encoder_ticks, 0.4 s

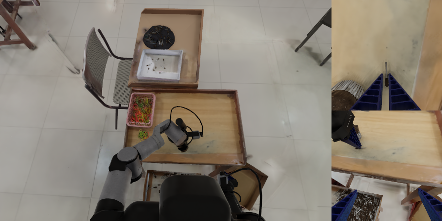R joints 49 -22 15 -143 -7 30 -88, 238 -212 104, 80 14 -58, 18 -98 0, 103. L joints -69 11 -64 -47 69 59 122, 421 -72 11, 6 -33 -94, -98 -18 1, 12. Camera 73 36 1221, 42 1 -91, 2 -100 0
2601,1795,2214,425,1968,2384,1042,103,1259,2174,1322,1510,2836,2719,3434,12

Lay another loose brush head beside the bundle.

2601,1795,2214,425,1968,2384,1042,103,1274,2272,1309,1292,2808,2770,3316,13
